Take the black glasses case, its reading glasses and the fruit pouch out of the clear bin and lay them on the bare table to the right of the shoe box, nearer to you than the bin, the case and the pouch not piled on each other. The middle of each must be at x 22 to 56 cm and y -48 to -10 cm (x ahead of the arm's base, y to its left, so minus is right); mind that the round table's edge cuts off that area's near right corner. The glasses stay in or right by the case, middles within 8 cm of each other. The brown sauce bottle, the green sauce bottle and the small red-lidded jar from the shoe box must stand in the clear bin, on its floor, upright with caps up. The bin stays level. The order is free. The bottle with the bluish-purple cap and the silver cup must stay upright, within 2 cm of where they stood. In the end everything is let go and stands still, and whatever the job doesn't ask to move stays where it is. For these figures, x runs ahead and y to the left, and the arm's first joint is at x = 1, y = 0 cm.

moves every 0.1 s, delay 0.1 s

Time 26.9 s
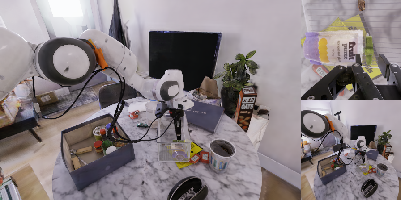C529 R530640394505597478511521597034e444521341

R498499499
R498499499
R498499499
R499499499
R499499499
R499499499
R499499499
R499499499
R499499499
R499499499
R499499499
R499504500
R499509501
R499514502
R500519502
R502521502
R504523503
R506522505
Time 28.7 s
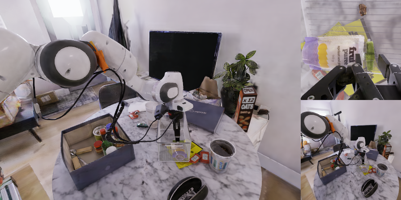C529 R528643394504597477511522597034e444522341

R507521507
R509516508
R509513508502500498500
R509511508502501498500
R509511508502501498500
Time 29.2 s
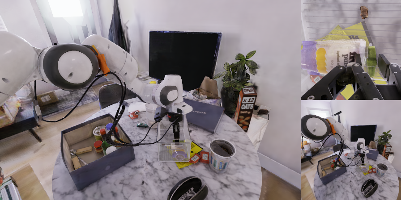C529 R528646393503597476510523597034e444524342

R509511508502501498467
R508511507502500498467
R507511506502500498469
R505511504502500499479
R504511503501500499483
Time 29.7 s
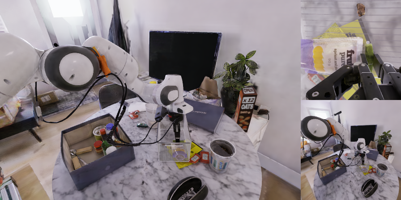C529 R529646394504597477511522597017e445525342

R504511503501500499483
R504511503501500499483
R504511503
R504510503
R504510503
R504510503
R503504504
R501498505
R499487506
R497476507
R496461507
R494447505
R492427501
R490413497
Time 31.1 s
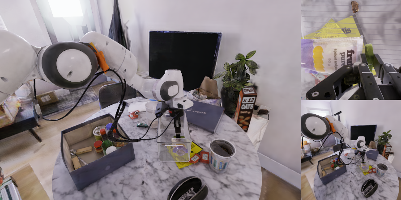C529 R530639398505598479511520597017e444521341

R482408485
R475409473
R460434448497499501490
R448458428497498501490
R439479414497497501490
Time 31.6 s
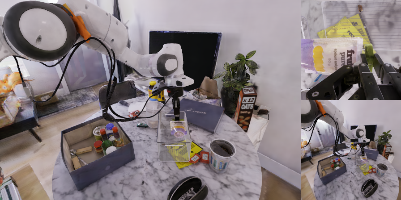C529 R527611395505598480514519597017e438502336

R434490408498497500490
R431492407499496500490
R430491408499496500490
R430494410500497500490
R431497413501497499490
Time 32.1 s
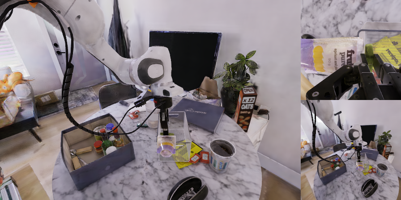C529 R510610367504597477512522597017e427481323

R437516423502497499490
R442534432502498499490
R454554448
R465567461
R477567473
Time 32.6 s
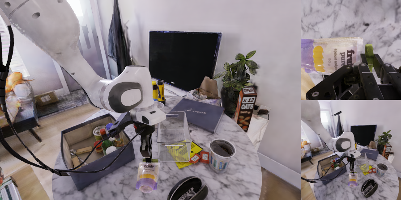C529 R491622343504598478511521597017e421473313

R486566481
R492554487
R495544492
R498530496
R501521500
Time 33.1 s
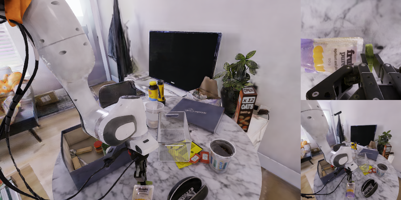C529 R485643336504597478510521597017e429482323

R502511501
R502504501
hold
hold
hold
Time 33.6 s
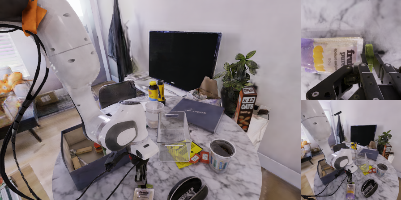C529 R486647336505597478510522597017e431486325

hold
hold
hold
hold
R498500499
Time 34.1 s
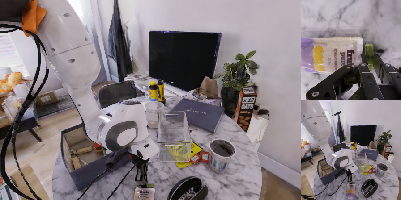C529 R486647337505598479511521597017e431486325

R498500499
R498500499500499500519
R498500498500499500519
R498500498500500500519
R498500498500500500511
R499499499
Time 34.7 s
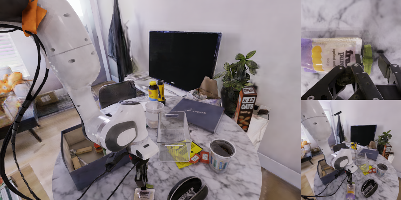C529 R486648337505598479510521597035e431485325

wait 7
R500492499
R500486499
R499469500
R497454501
R488437506
